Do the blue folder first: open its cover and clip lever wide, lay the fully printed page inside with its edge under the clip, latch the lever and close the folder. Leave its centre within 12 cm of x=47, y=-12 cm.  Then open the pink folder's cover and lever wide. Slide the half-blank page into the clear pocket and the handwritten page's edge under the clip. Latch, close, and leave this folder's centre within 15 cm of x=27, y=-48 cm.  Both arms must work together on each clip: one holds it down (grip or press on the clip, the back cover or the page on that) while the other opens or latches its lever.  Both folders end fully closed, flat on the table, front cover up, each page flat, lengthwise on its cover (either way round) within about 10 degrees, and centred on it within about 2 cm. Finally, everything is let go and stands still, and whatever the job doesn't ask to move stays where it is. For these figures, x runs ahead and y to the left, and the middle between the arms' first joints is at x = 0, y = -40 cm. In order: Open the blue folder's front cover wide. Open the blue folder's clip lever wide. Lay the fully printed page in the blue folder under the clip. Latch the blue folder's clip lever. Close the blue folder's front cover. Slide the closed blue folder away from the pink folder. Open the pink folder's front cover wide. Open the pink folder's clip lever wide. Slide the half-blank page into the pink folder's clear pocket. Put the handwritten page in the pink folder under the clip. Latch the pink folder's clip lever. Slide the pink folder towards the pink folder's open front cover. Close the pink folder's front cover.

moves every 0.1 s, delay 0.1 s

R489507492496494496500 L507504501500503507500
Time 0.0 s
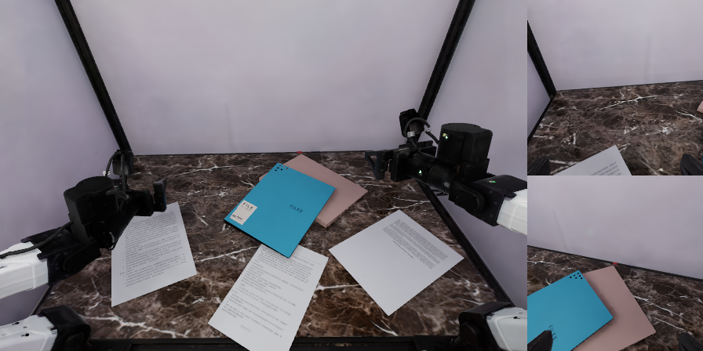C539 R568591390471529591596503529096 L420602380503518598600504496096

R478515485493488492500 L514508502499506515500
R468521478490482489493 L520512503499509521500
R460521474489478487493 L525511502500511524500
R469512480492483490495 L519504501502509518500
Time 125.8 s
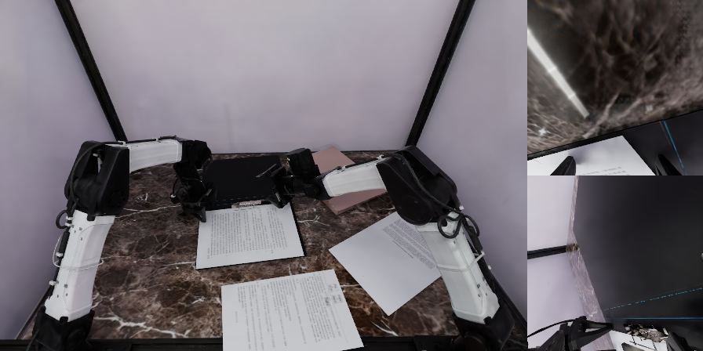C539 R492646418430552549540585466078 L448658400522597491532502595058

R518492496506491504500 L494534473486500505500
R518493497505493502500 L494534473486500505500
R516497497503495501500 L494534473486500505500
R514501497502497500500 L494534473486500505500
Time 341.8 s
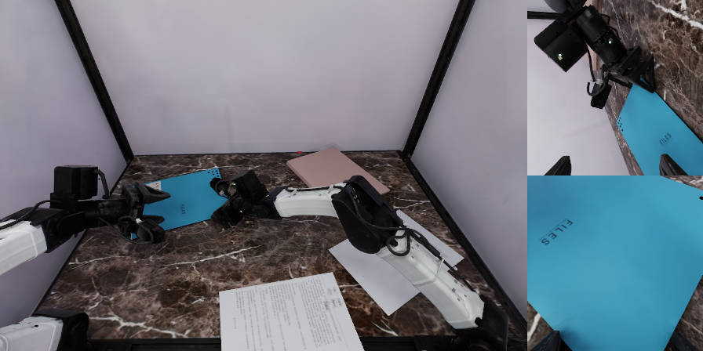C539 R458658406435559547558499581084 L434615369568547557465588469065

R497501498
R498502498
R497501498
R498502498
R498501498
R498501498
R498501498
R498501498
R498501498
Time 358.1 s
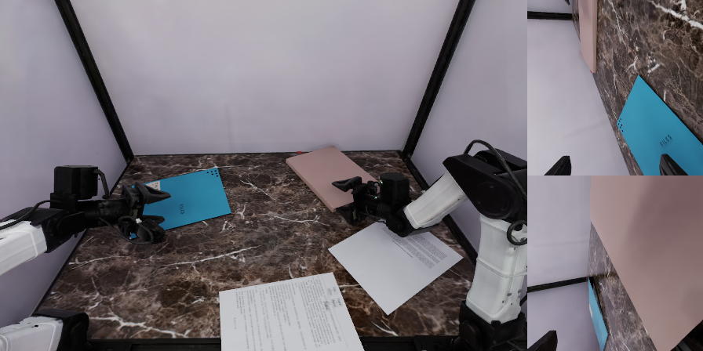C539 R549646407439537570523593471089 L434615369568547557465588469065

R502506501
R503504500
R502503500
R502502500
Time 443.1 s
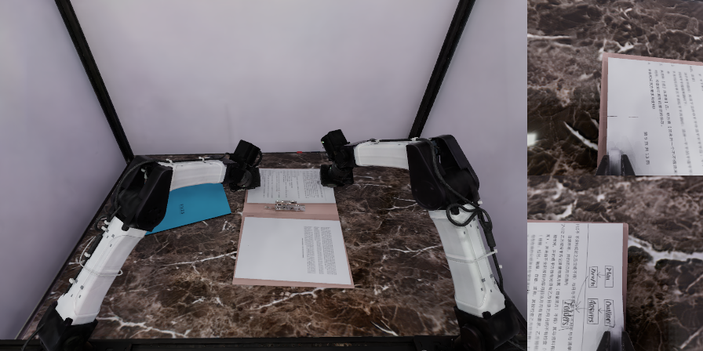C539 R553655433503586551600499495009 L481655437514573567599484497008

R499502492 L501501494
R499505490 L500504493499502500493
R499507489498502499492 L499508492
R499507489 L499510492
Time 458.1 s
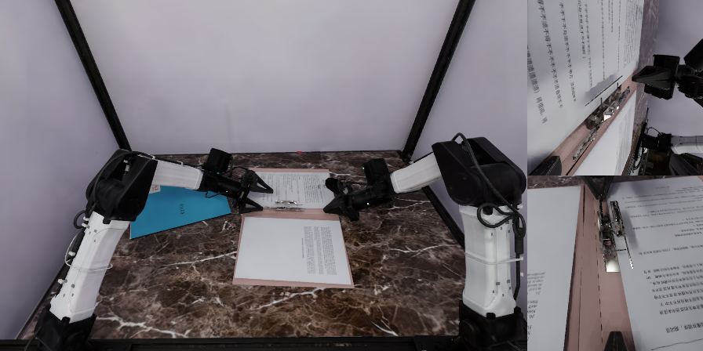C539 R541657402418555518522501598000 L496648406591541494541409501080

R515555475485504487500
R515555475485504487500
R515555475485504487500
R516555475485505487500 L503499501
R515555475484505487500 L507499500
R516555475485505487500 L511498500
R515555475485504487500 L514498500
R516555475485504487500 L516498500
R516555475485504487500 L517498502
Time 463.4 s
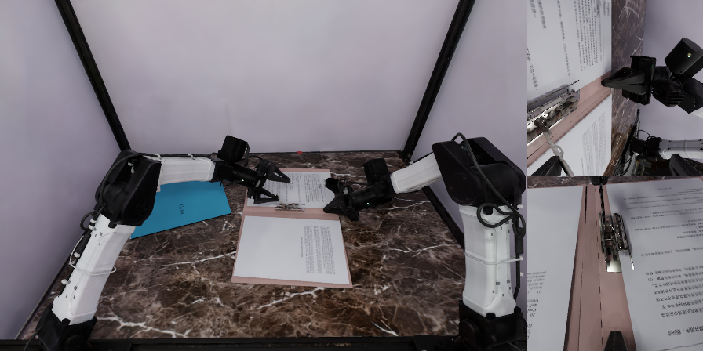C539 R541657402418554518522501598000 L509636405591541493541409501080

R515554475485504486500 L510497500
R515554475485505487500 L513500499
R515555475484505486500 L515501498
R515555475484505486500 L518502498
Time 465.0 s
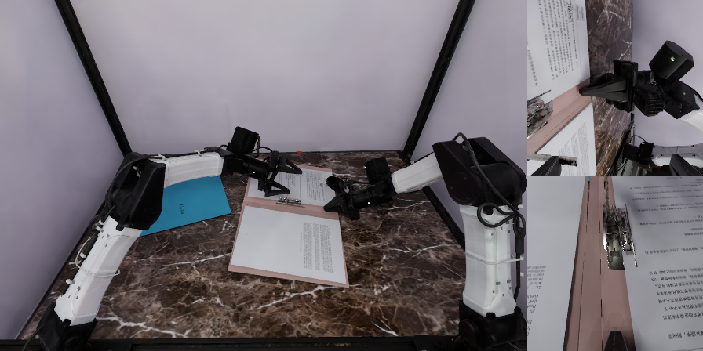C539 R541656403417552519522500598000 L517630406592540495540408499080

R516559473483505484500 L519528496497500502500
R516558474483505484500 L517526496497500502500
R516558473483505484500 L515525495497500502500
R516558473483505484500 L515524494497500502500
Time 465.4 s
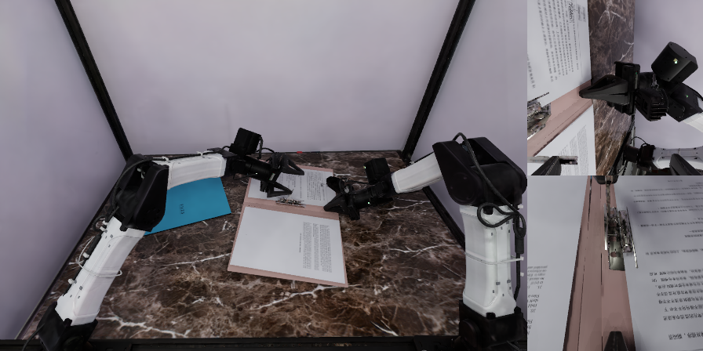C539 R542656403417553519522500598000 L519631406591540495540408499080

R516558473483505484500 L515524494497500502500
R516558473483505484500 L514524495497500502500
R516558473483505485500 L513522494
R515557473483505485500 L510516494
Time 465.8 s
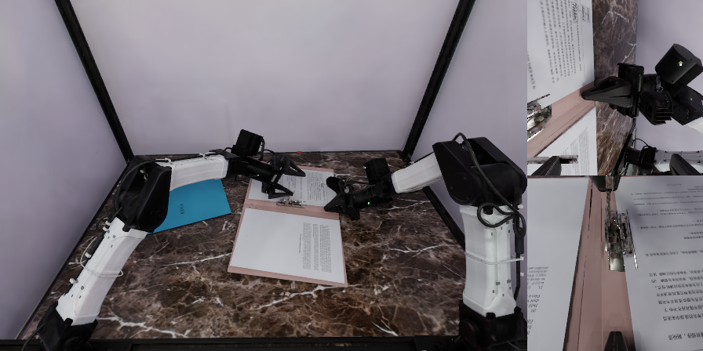C539 R542657403418553519523500597000 L520634406591541495541409500080

R514555473484504486500 L507507494
R514554473484504486500 L503503496
R514555473484504486500 L501502497
R514554473484504486500 L500502497
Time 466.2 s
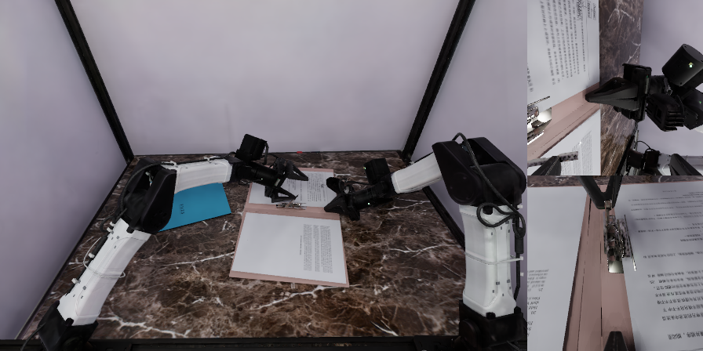C539 R542657403418554519523500597000 L522636406591542496542409501080

R514554473484504486500 L500502497
R514554473484504486500 L503504498499503500500
R514554473484504486500 L506506499499504500500
R514554473484504486500 L508509499499506500500
R514554473484504486500 L508509499500506500500
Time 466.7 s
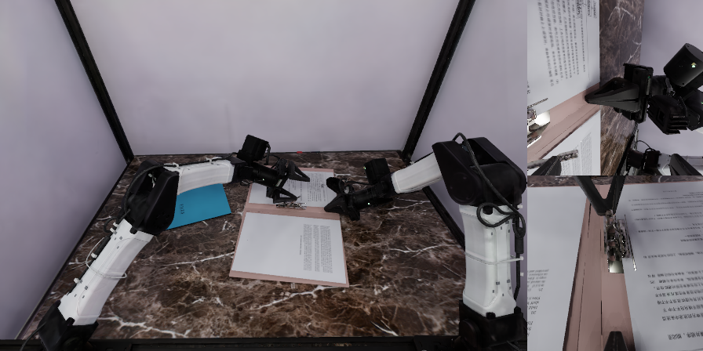C539 R542657403418554519523500597000 L524637406591542494542409501080

R514554472484504486500 L506508499501505500500
R514555472483504486500 L505509498502503500500
R513554472483504486500 L504510498502503500500
R513554472483504486500 L504510498
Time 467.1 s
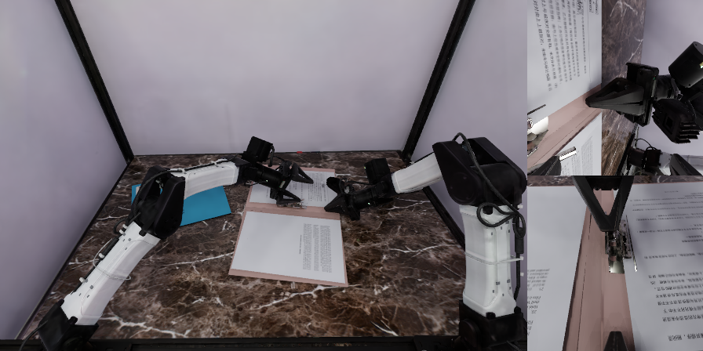C539 R542657403418554520523500597000 L526639406591541491541409501080

R513555472483504486500 L505511498
R513554472483504486500 L504511498
R513554472483504486500 L502513499
R513554472483504486500 L495523503499499504500
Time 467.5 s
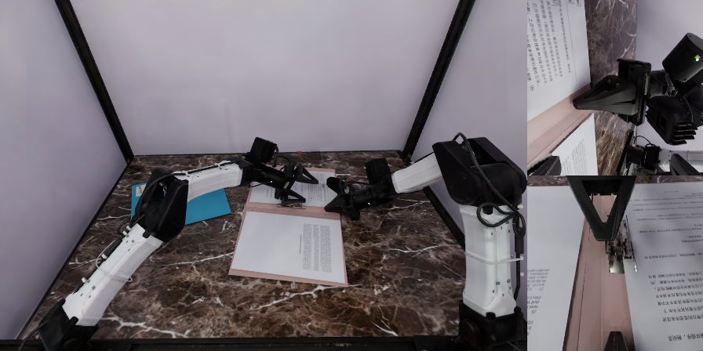C539 R542657403418554520523500597000 L531637403592537488537407496080

R513555472483504486500 L486530512497496506500
R513555472484504486500 L480534517496494508500
R513555472484504486500 L479534518495493509500
R513554472484504486500 L478535518495493509500
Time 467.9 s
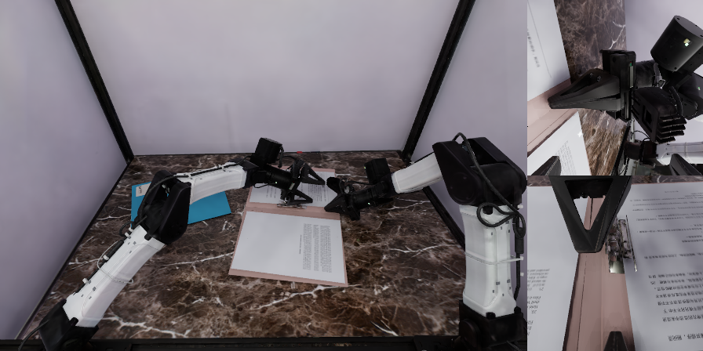C539 R542657403418554520523500597000 L534635400593534485534406493080

R513555472484504486500 L478535518495493509500
R513554472484504486500 L478535518495493509500
R513554472484504486500 L480535516495494509500
R513554472484504486500 L482534513495494509500
R513554472484504486500 L483533512495494509500
R513554472484504486500 L486530508494495508500
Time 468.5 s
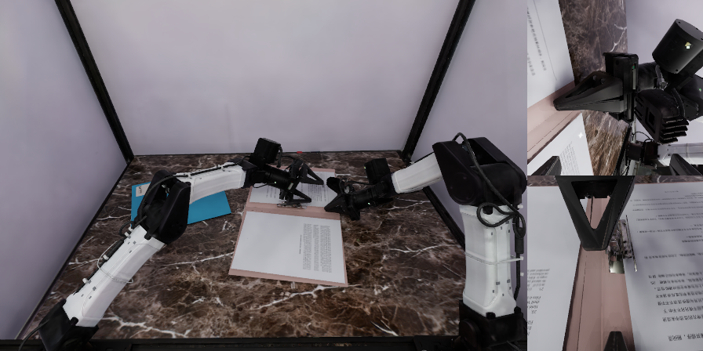C539 R542657403418554520523500597000 L533637402593535487534406493080

R513554472484504486500 L491522503495497507500
R513554472484504486500 L496513500497498505500
R513554472484504486500 L502501497
R513554472484504486500 L506491495
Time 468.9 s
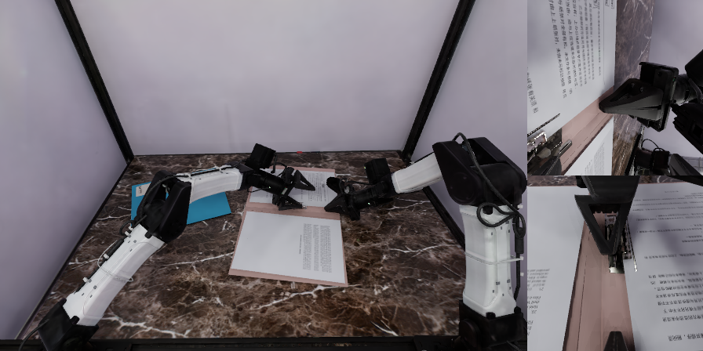C539 R542657403418554520523500597000 L528646405590542489542409500080

R513554472484504486500 L505491496
R513554472484504486500 L504491497
R513554472484504486500 L501502496499500501500
R513554472484504486500 L498513496497499503500
R513554472484504486500 L496522495495499505500
R513554472484504486500 L494529494494498507500
R513554472484504486500 L493534494493498508500
R513554472484504486500 L493534494493498508500
R513554472484504486500 L492538494492497509500
R513554472484504486500 L491541494492497510500
R513554472484504486500 L491544494491497510500
R513554472484504486500 L490547494491497511500
R513554472484504486500 L489550493490496511500
R513554472484504486500 L489552493490496512500
R513554472484504486500 L488555493489496513500
R513554472484504486500 L488555493489496513500
R513554472484504486500 L488554493489496513500
R513554472484504486500 L488554493489496513500
R513554472484504486500 L488554493489496513500
R513554472484504486500 L488554493489496513500
R513554472484504486500 L488554493489496513500
R513554472484504486500 L488554493489496513500
R513554472484504486500 L488554493489496513500
R513554472484504486500 L488554493489496513500
R513554472484504486500 L488554493489496513500
R513554472484504486500 L492539495492497509500
R513554472484504486500 L495524497495498506500
R513554472484504486500 L498509499497499503500
R513554472484504486500 L501495501500499500500
R513554472484504486500 L501486501
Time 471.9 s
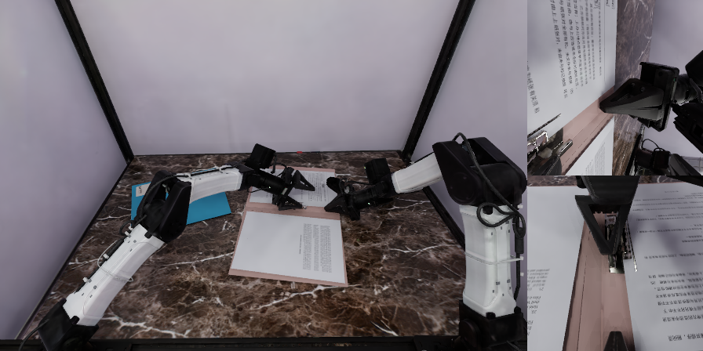C539 R542657403418554520523500597000 L528646405590542489542409500080

R513554472484504486500 L501476501
R513555472484504486500 L501477501
R513554472484504486500 L502479501
R513554472484504486500 L503479501502501497500
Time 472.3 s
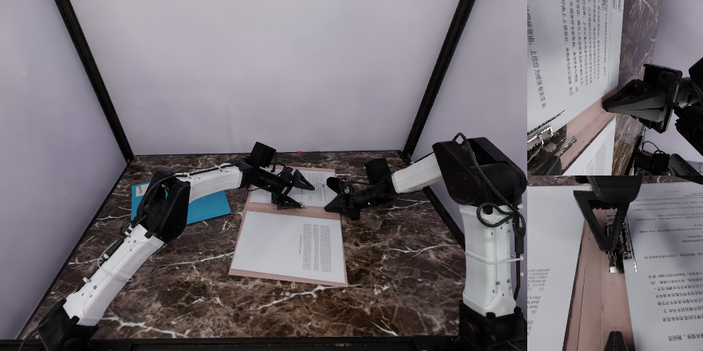C539 R542657403418554520523500597000 L527646405589545490546411503080

R513554472484504486500 L504479501502501496500
R513554472484504486500 L504479501503501495500
R513554472484504486500 L505479501503501495500
R513554472484504486500 L505480501503501495500
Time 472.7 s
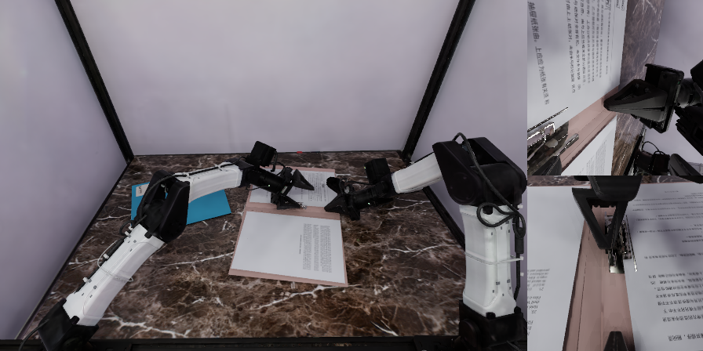C539 R542657403418554520523500597000 L527646405588546490547412504080

R513554472484504486500 L505480501503501495500
R513554472484504486500 L505480501503501495500
R513554472484504486500 L504481501503501495500
R513554472484504486500 L504482501503501495500
R513554472484504486500 L504483500503502496500
R513554472483504486500 L503485500502502497500
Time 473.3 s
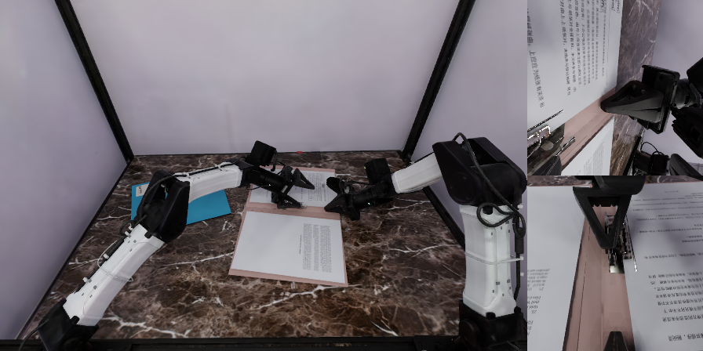C539 R542657403418554520523500597000 L527645406589545491545411503080

R513554472484504486500 L502487499502501498500
R513554472484504486500 L501491499
R513554472484504486500 L499499498
R513554472484504486500 L499502498
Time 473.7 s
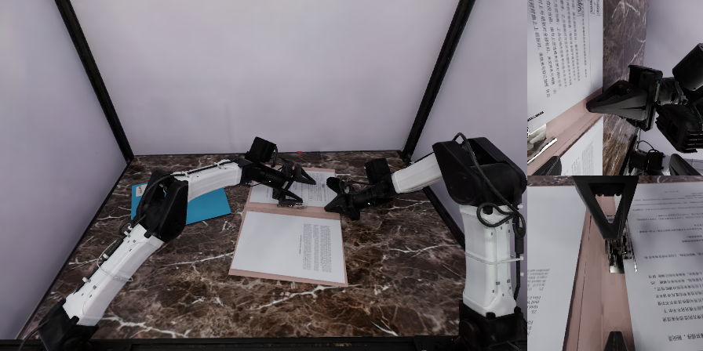C539 R542657403418554520523500597000 L528640406590542491542409500080

R513554472483504486500 L499505498
R513554472484504486500 L499507498
R513554472484504486500 L499506498
R513554472483504486500 L499505498
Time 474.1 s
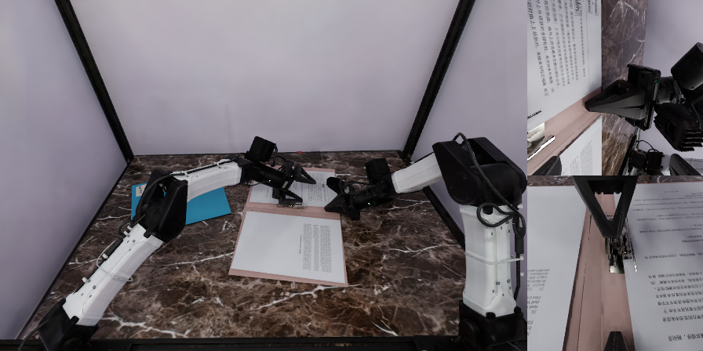C539 R542657403418554520523500597000 L528640406590542491543410501080

R513555472483504486500 L500502499
R513554472484504486500
R513554472484504486500 L501497501
R513554472484504486500 L501497501
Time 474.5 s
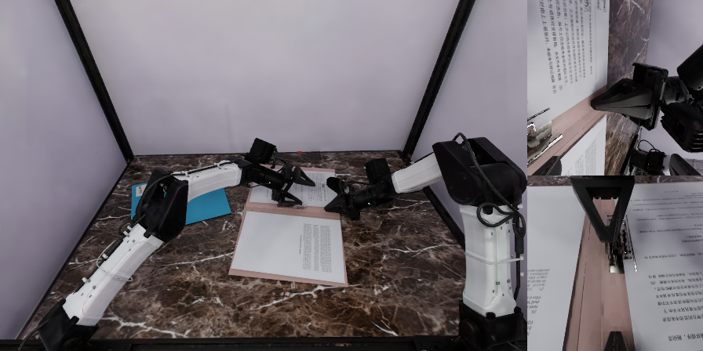C539 R542657403418554520523500597000 L528642406590543490544410502080

R513554472484504486500 L500488500505502499500
R513554472484504486500 L498479499509503499500
R513554472484504486500 L492476495516505499500
R513554472484504486500 L487477492522506499500
R513554472484504486500 L483485490526507499500
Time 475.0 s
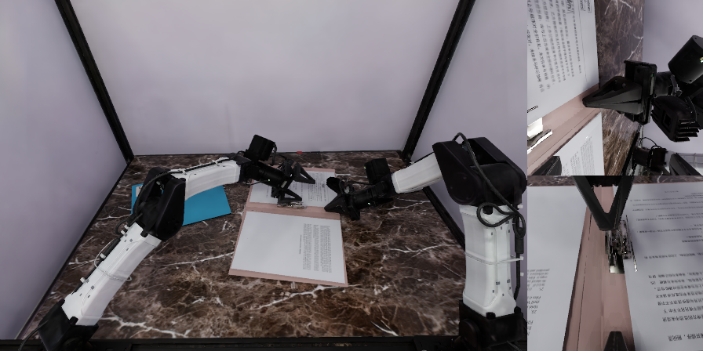C539 R542657403418554520523500597000 L527637404590543490543410494080

R513554472484504486500 L484492494530507499500
R513554472484504486500 L484500498532507499500
R513554472484504486500 L483504500532507500500
R513554472484504486500 L482505500532507500500
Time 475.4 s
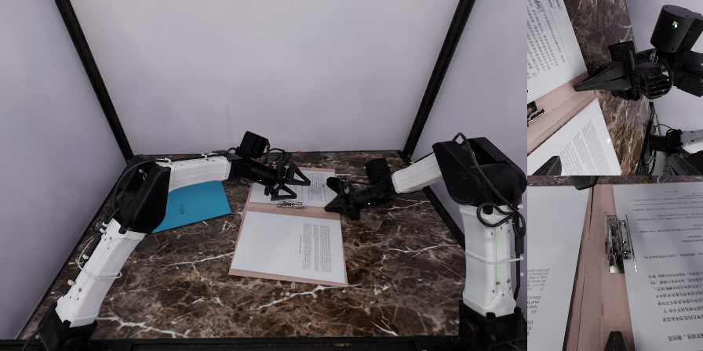C539 R542657403418554520523500597000 L522632399590543492539413469080

R513554472484504486500 L481502501533507500500
R513554472483504486500 L479499501533507500500
R513554472484504486500 L478498503534507500500
R510541478487503489500 L478499503533506501500
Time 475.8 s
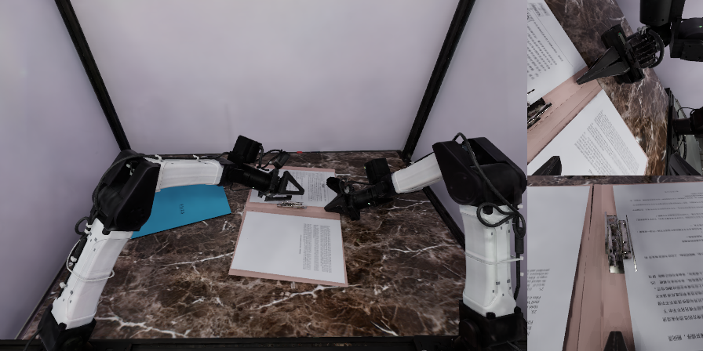C539 R542657403418554520523500597000 L517631394590544495534425443080

R507527485491502493500 L477502502533506501500
R505514491495501496500 L476504502532506502496
R502501498498501499500 L476505502532506502500
R500487499499501499500 L476505502532506503500
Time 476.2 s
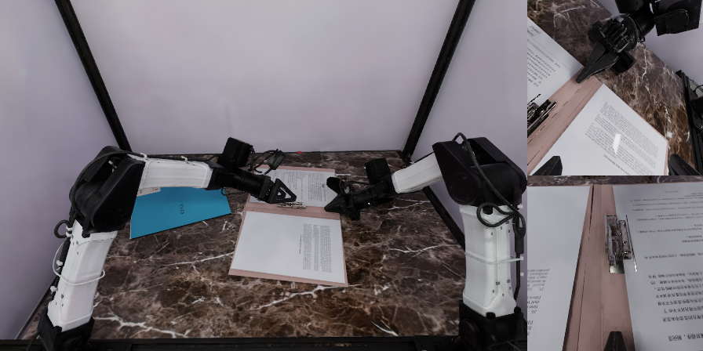C539 R542657403418554520523500597000 L511630390590544499527444422078

R497474499 L476505502532506503500
R497474499 L482506505524504503500
R484469504501499499521 L484507506522503503500
R472471505500498498521 L485508506520503503500
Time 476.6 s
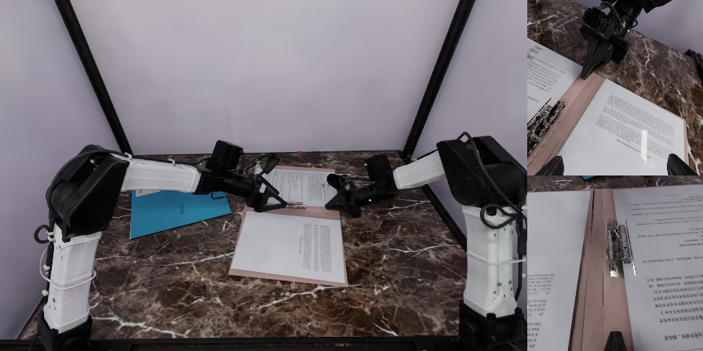C539 R542653404418555519523500597001 L506628388590544503520466408076

R460474504498497497518 L482512503519503504500
R467483499497498497500 L485510505514501503500
R467489499496499496521 L485509506515501503500
R468496500495500496520 L485509506515501503500
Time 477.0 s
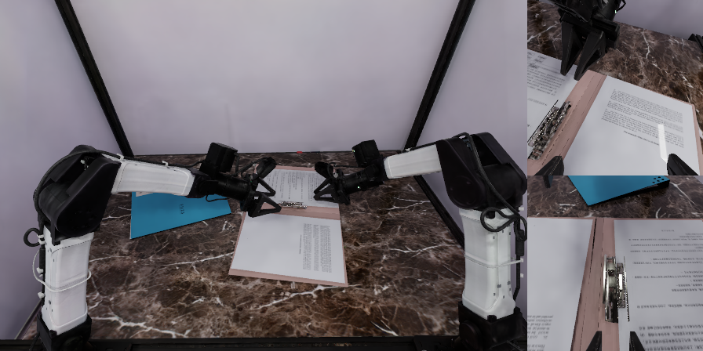C539 R532644406418554517519497598024 L503628386589544505515481403076

R461495505496500496513 L483511504517502504500
R463499503496499496500 L485510505514501503500
R461512501494499495509 L485510505515501503500
R462521501492500494509 L485510504515502504500
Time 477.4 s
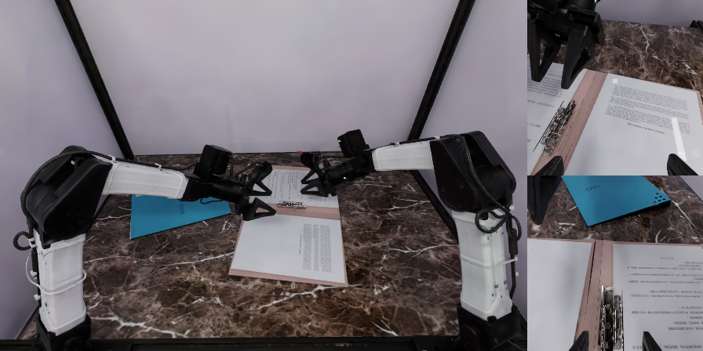C539 R521638409418555516516494599042 L500628384589544507510495401076

R458522504493500494506 L483512503516502505500
R465520501494500495500 L485511505514501504500
R478517498495501496500 L482512503517502505500
R492515496495502497500 L479513501521503505500
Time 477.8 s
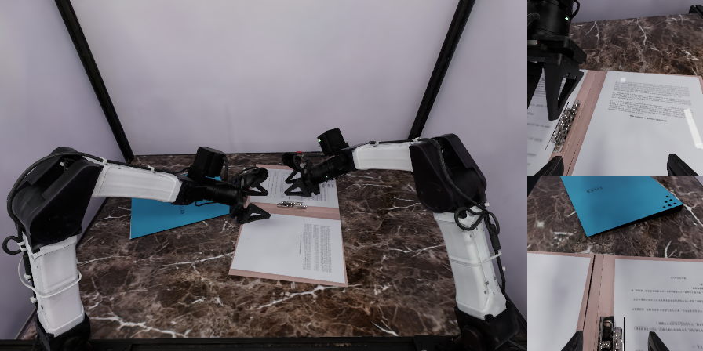C539 R510640411419557513513496599049 L496628382589544509505509401076

R499514499496503497500 L475515498524505506500
R500513499496502498500 L474514498527506507500
R500513499497502498500 L475513499528506507495
R499513499497502498500 L476514499529506508495
